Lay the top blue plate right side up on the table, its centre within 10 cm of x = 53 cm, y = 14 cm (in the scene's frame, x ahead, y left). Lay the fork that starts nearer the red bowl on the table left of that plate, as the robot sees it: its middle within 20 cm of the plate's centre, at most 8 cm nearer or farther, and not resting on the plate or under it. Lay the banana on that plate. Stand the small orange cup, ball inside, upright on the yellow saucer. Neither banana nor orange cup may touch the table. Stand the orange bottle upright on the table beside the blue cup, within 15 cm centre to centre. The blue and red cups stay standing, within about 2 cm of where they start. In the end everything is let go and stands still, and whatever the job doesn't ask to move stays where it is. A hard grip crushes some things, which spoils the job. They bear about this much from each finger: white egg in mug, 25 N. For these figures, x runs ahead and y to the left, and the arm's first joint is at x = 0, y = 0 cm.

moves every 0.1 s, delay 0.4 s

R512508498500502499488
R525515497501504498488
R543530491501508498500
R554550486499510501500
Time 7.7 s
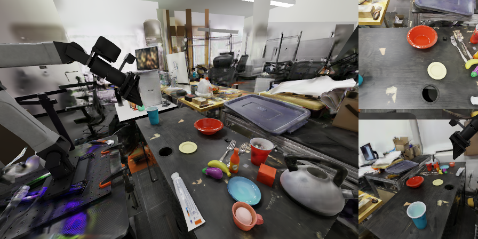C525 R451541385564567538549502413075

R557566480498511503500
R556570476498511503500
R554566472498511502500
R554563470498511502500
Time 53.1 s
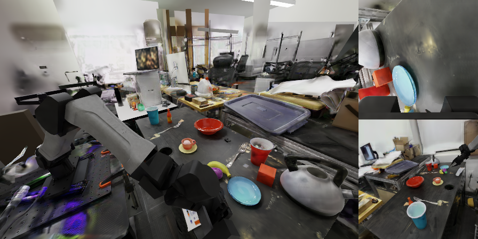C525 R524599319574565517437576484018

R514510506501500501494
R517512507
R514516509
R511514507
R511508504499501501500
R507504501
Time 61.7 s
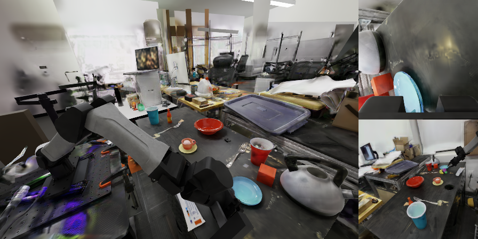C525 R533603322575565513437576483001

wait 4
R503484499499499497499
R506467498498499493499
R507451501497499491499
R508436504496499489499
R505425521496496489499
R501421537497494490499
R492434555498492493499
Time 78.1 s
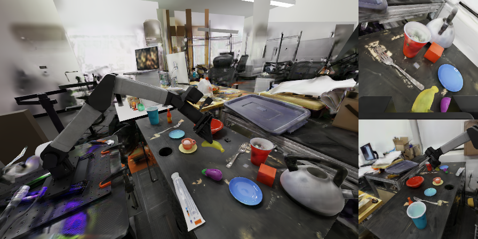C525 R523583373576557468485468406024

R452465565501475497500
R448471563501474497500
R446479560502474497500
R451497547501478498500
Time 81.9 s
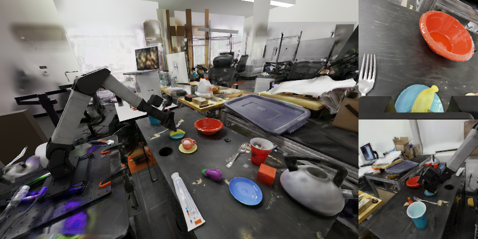C525 R483600422577561516546464419024

R501498501500500499514
R502496501
R503496501
R502496500
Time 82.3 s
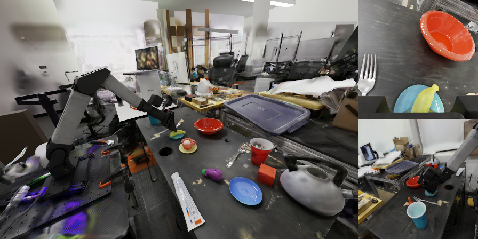C525 R482601422577562517547465419050

R502496500
R502496500
R502497500
R502484502503501497500
R502471504505501495500
R501462505507501493500
R499460505507500493500
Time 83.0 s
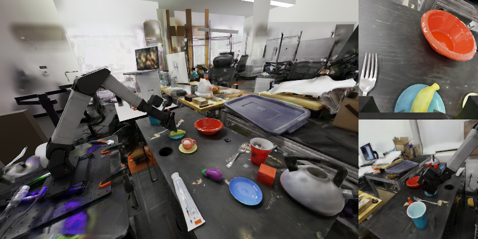C525 R482601422577562517547465419046

R487459502508500493500
R476459499508500493500
R469456499509500494500
R467453502510500493500
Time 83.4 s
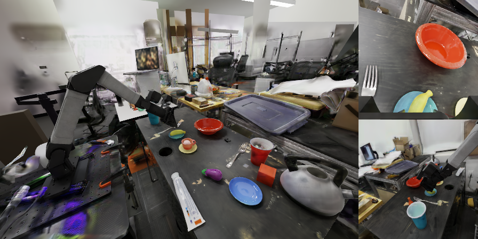C525 R484589423581555521543467416046

R474466502509500495500
R480481501506501497500
R488499500
R492510500
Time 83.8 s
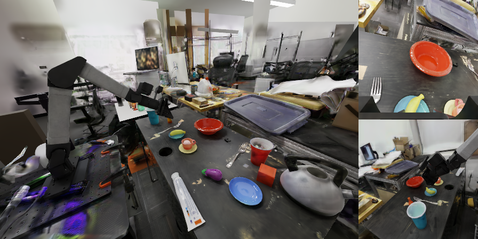C525 R477573422586545526541472413046

R494511501
R495510501
R495509501
R495509502
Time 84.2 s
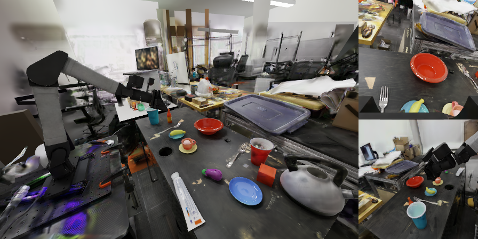C525 R473565422588539528539476411046

R496508502
R497506502
R498506500
R499505500
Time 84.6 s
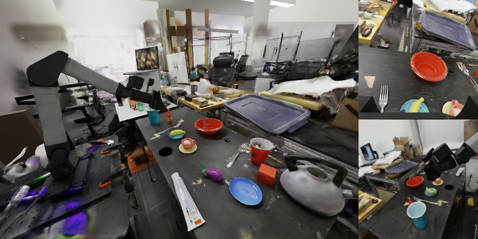C525 R473566422588540527539476411046

R500504500
R500503500
R500503500
R500503500
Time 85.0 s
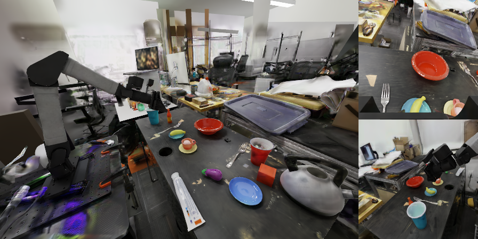C525 R472567422587540528539476411046

R500503500
R500503500
R500503500
R500503500
R500502500
R500502500
R500503500
R500502500
R500502500
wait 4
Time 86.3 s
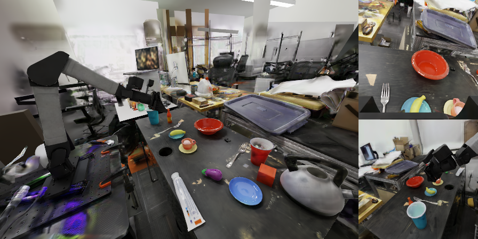C525 R472567422587541528539476411046

hold
hold
hold
hold
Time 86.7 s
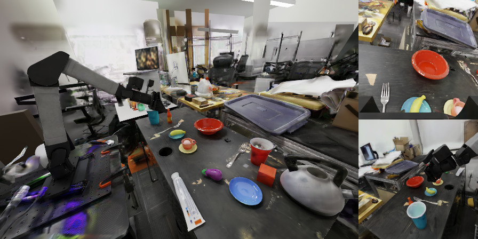C525 R472567422587541528539476411046

hold
hold
hold
hold
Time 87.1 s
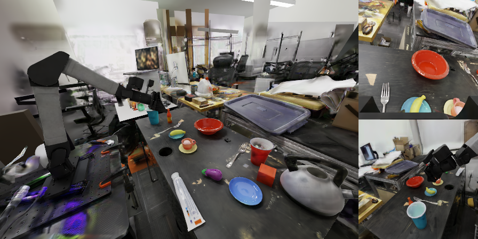C525 R472567422587541528539476411046

hold
hold
hold
hold
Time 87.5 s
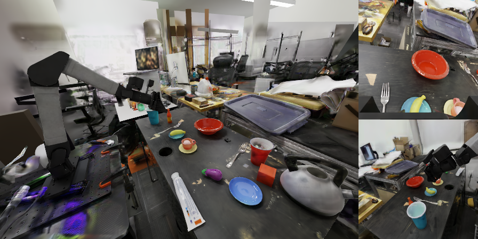C525 R472567422587541528539476411046

done
